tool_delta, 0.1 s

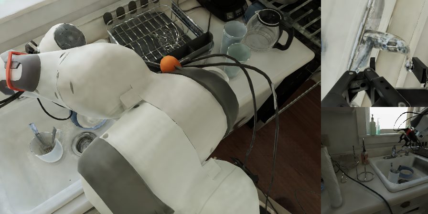R -397 646 492, -58 74 35, -64 -67 37, 55. Camera 816, 0 89 46, 100 0 0

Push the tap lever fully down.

R504489495501502499501
